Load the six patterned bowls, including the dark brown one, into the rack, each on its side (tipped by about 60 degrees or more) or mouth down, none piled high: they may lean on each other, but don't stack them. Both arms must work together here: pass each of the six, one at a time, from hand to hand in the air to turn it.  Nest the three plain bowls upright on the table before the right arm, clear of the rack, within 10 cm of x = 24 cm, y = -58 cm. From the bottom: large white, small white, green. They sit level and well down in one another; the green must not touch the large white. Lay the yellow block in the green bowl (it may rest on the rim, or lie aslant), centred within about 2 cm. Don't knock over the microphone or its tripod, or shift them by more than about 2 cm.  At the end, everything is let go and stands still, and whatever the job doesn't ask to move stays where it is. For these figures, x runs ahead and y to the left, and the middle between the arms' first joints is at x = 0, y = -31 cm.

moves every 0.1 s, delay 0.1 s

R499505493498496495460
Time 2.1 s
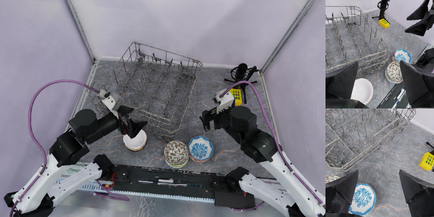C560 R551667345462540584588489545086 L480652331576515563564478427086

R498509486496493490460
R496518472492486480460
R495522461489480473476
R496526453487476466481
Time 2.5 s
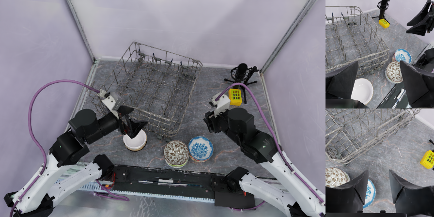C560 R548671338458550576581482556033 L480652331576515563564478427086

R501532450485475460492
R504537448485475456500
R508538448485475455500
R512537449486476455500
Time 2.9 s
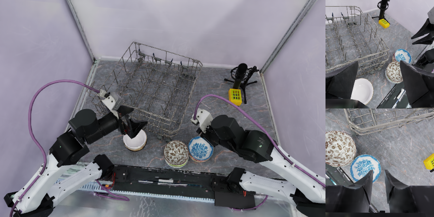C560 R544680324459572556555470578025 L480652331576515563564478427086

R514534450487476456500
R514534454488477459500
R513535457489479461500
R514531471493486472500
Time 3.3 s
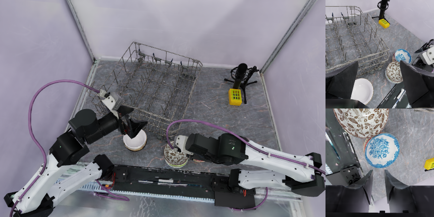C560 R543693308482592535516468593025 L480652331576515563564478427086

R513528481495491481500
R513519491497497490500
R510510495498499494500
R505504496499499496500
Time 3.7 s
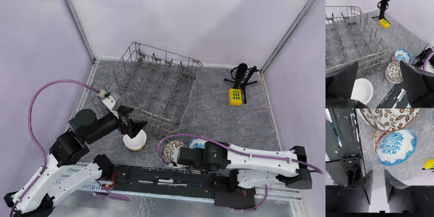C560 R545700303496596529502471596025 L480652331576515563564478427086

R504502497500499497500
R504502497500499497500
R504502498500499497500
R504502498
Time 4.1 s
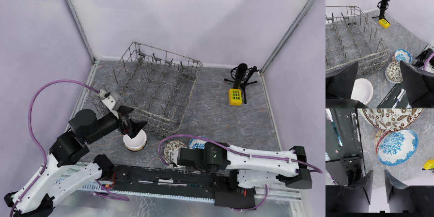C560 R545700302496596529500471596025 L480652331576515563564478427086

R505502499
R505502499
R504501500
R503500500
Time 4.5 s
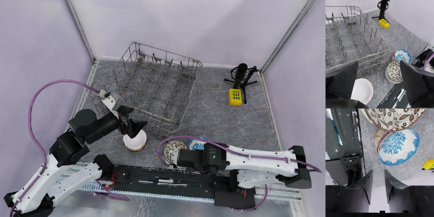C560 R546701302497596528499472596025 L480652331576515563564478427086

hold
hold
hold
hold
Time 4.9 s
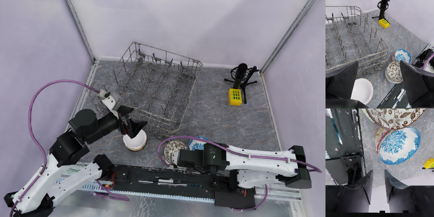C560 R547701301498596528499472596025 L480652331576515563564478427086

hold
R499508504502501499500
R498516506503501498500
R497524510505501498500
R493527512506500499500
R490524514506500502500
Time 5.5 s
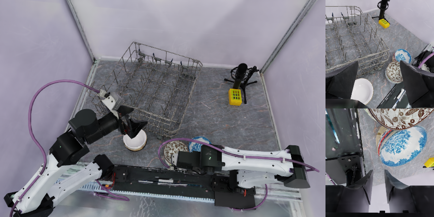C560 R549707302505595529498471596025 L480652331576515563564478427086

R489521514505500503500
R489517514504500505500
R489516514503499504500
R491510513503499504500
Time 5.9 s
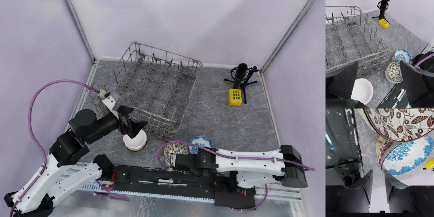C560 R548713303505595531498469595025 L480652331576515563564478427086

R491505511503499503500
R492501509503499503500
R494500508502499503500
R495500507
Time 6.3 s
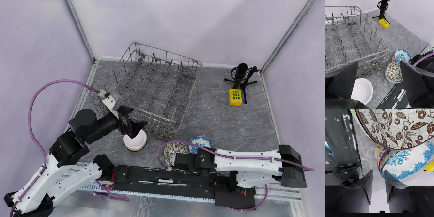C560 R547715305503595532499468595025 L480652331576515563564478427086

R496499507
R496499506
R497499504
R498499502
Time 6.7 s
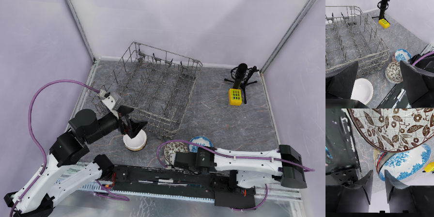C560 R546716306502594533499467594025 L480652331576515563564478427086

hold
hold
hold
hold
R500499500500501500476 L504499502502506499489
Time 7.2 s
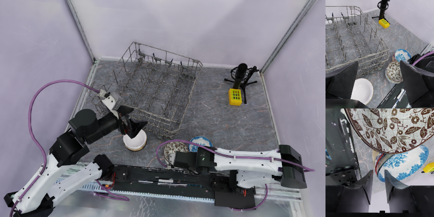C560 R546715306501594534498467594025 L480652331576515563564478427086

R500499500500501500476 L508499504504511499489
R500499500500501500485 L516497508507522498492
L527495506511535497500
R500488500 L536491503515546496500
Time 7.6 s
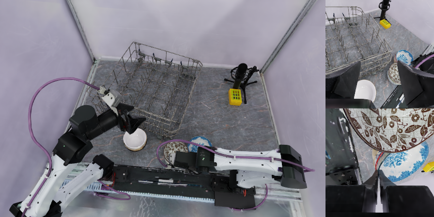C560 R546715306502594534498466594004 L480653336578514561562478425076

R502477500 L541488498519554495500
R504458501499500501497 L539484492522555493500
R506442501 L534482490523552492500
R507432502498500506497 L522482488522541493500
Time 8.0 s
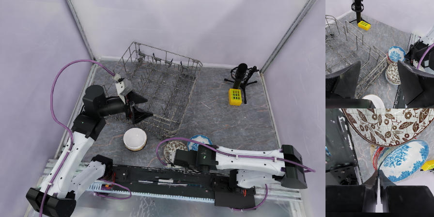C560 R545707307500594534500466594004 L492654343598507520521482404076

R508429502498499509497 L514482487520533494500
R503425504498499517497 L506480485517522495500
R496421506499498524497 L502478486514514495500
R488419508499498531497 L500482488511509497500
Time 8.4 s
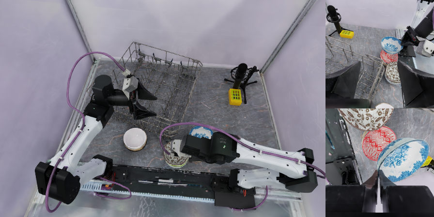C560 R543687310486593535508466594004 L496654342600503499499490401076

R483418508500498534497 L499486491508506498500
R477424509500497539497 L499488493505504499500
R470428509501496543497 L499489494504503499500
R465442511502495548498 L499491495503502499500
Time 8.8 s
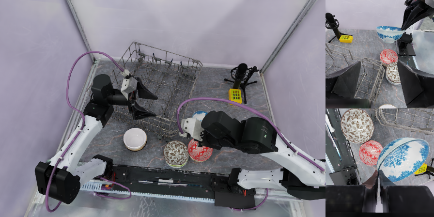C560 R540664314458583537523470593004 L496652341600501494494496400076

R457447512504495553497 L499496496
R451459514507494557497 L499498498
R447466515508494559497
R445469515509494559497
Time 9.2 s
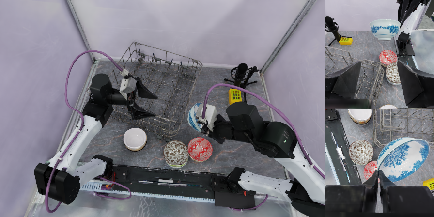C560 R536658319431560540538482591004 L496650340600500492492498400076

R446462516510494559497
R453452513512494552497
R462447510513495546497
R473445505513495536498
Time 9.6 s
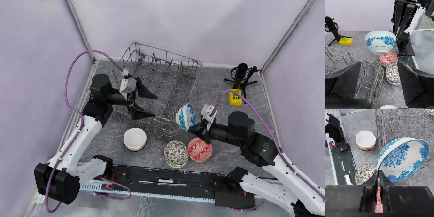C560 R524664324414528542544500590004 L496650340600500492492498400076

R482445500513495527498
R488448497512495520497
R492456496511495516497
R493464495509495512497
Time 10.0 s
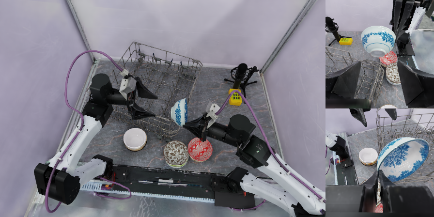C560 R521659325411515543544503590004 L496650340600500492492498400076

R494468494508495511497
R495471495508496510497
R496475497507497508497
R497480499506498506497
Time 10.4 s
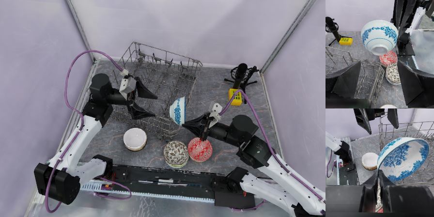C560 R520655324409508541541502591004 L496650340600500492492498400076

R498487500504499504497
R499492501
R500496502
hold
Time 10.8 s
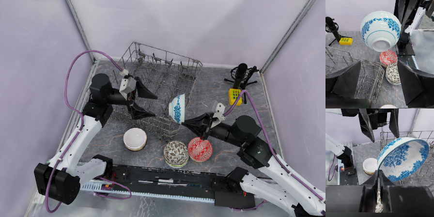C560 R519651324408502539539500592004 L496650340600500492492498400076

hold
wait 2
L510500497500500499500
L519500495500500498500
L527500493500500497500
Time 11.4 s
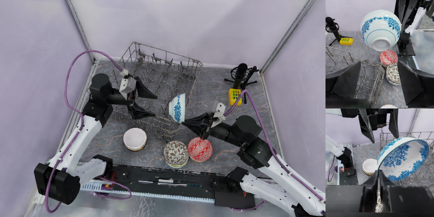C560 R519650324408501540540500592004 L496650340600500493493499400076

L531502493499499496500
L526506499497498498500
L521510503496497499500
L517512506495497500500
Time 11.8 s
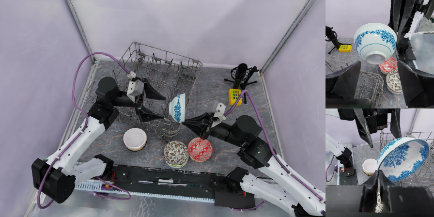C560 R520650324408501540540500592004 L504647336599496490490502400076

L515511504496497501500
L511511502496498501500
R500502500 L508511502496499501500
L505511503497499501500
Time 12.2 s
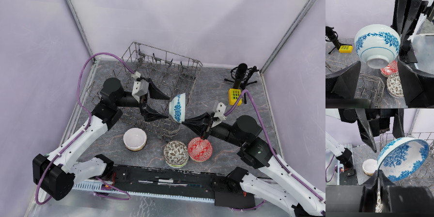C560 R520650324408501540540500592004 L508647337600496493493501400076

L504511502497500501500
L504510501497500501500
L504510500497500501500
L503510500497500501500
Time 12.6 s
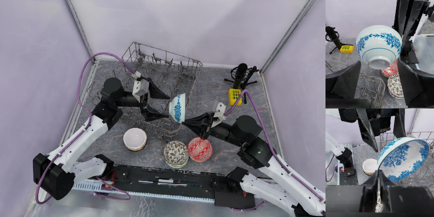C560 R520650324408502540540500592004 L508647338600496494494501400076

L502509500497501501500
L501505500
L500502500
hold
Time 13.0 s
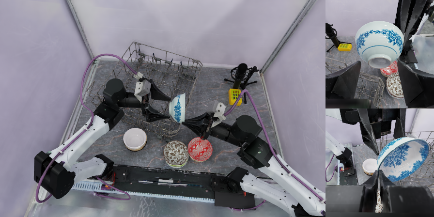C560 R520650324408502540540500592004 L509650338600496494493498400076

hold
hold
hold
L500500499500500500460
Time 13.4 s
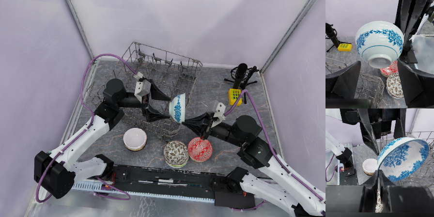C560 R520650324408502540540500592004 L509650338600496493493498400076

L501499499500500500460
L501499499500500500460
L500499500500500500460
L500499500500500500460
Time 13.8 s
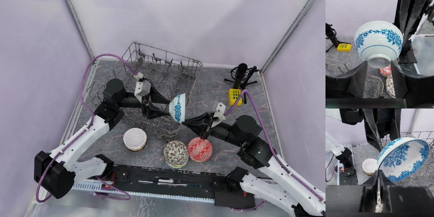C560 R520650324408502540540500592004 L509650338600496493493498400048

L500499500500499500460
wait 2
R500500500500500500523
R500500500500500500523
R500500500500500500521
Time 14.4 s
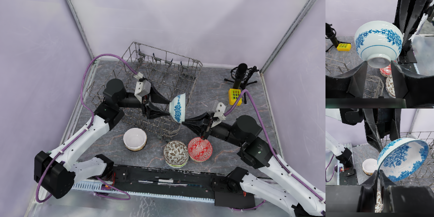C560 R520649324408501540540500592015 L509650338600497493493497400048

R500507500 L500497500
R500510500498500497500 L500496500
R500510500497500497500 L500496499
R499511500497500497500 L500496499
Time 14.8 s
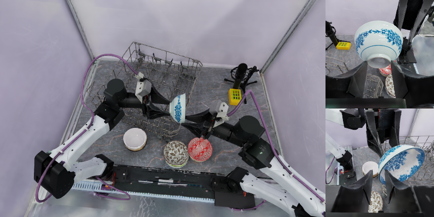C560 R520647324408498540540499592026 L509651338600497494494496400048

R500510500497500497500 L499496499
R500510500498500498500 L500497500
R509509497498500497500 L489497501
R518508492 L479498502502499501490
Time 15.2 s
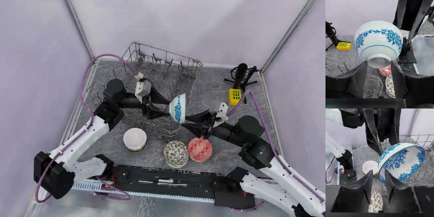C560 R520648324408500540540499592026 L509650337600497494494497400048

R526515489501495491500 L461497504500492506490
R529520486505490485500 L448496506498486511490
R526531484508483475500 L435495506494478517490
R520538481510476467500 L427492506493474521490
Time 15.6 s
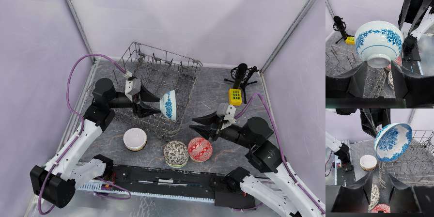C560 R530652323409508540539493592026 L495648342599503511511498401048

R518541478512471462500 L422497506490471524490
R519545478512469460500 L419507505485469526490
R522549477512469459500 L421514516482467525490
R526550476512469460500 L422516526481466524490
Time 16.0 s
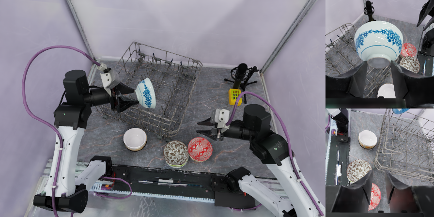C560 R534659321409534524516474595026 L474641346590519540540503408048

R528548475513469460500 L440520543482470519490
R531546477514470460500 L460523553484477513490
R532545479515471459500 L478520564488482508490
R533543482515471458500 L484511575493482505490
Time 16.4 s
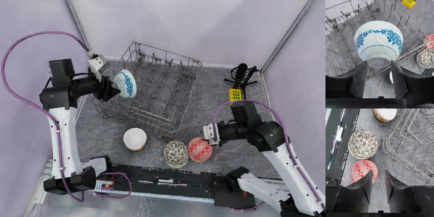C560 R540673317424564508479464591026 L455647361567543560567499426048

R535541485516473458500 L488499582499482503490
R536539489516474458500 L489494587502481502490
R538539492516475458500 L489492588503481501490
R540542493515476457500 L489492589503481501490
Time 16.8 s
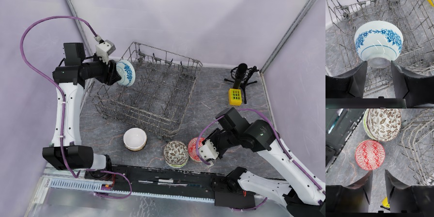C560 R546684312451587502442465574026 L452653384554553566578497438048

R539545495514479459500 L492500586501481502490
R536546497514481462500 L494509583499482503490
R529540500511487472500 L500526572495484504490
R522532503508492481500 L503539563491486505490
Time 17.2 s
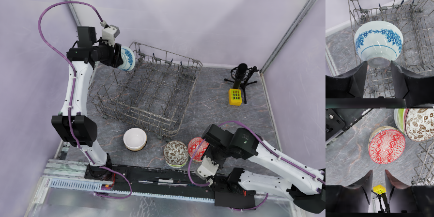C560 R555698309484599506417483554026 L450658409540558571587499452048

R513517506506497490500 L504545552490488505490
R506508505504498495500 L505544544490490505490
R503503503502498497500 L502533530491492504490
R503503500501498497500 L501521521494493503490
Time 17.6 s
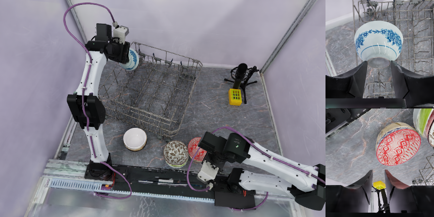C560 R558703310494599511414489551026 L452676427528570566592500461048

R504503499500498497500 L500506511497495501490
R504503499500498497500 L500496504500497500490
R504503499500498497500 L500492502
R504503499500499497500 L501492502
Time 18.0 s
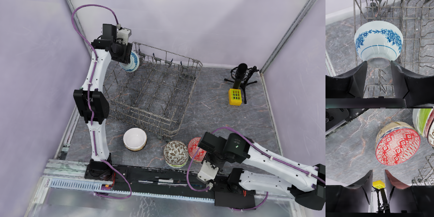C560 R558703310494599512414489550026 L452680429524573565593501465048

R503502498 L502492502
R502501499 L502492501
R502500499 L502493502
R502500499 L502496501
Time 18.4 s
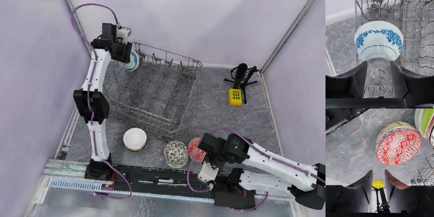C560 R558704310496599512413490549026 L452678429523572566594501465049

R502500499 L502499500
R502500499 L502502500
L501503500
L501503500
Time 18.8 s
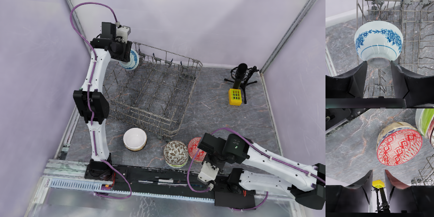C560 R559704310496599512413491549026 L452677430523571566594501466049

L501503500
hold
hold
hold
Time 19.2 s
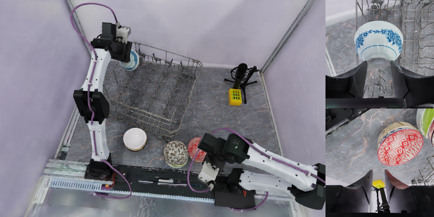C560 R559704310496599512413491549026 L452678430524572566594501466049

hold
hold
hold
hold
